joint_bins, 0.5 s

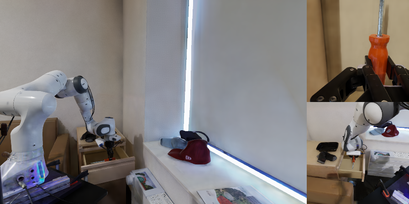R joints 25 66 -16 -93 32 155 22, 617 88 -116, 0 -2 -100, 58 81 -2, 28. Camera -378 -812 530, 88 46 -13, 47 -88 3

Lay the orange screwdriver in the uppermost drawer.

124 151 131 149 128 131 130 0
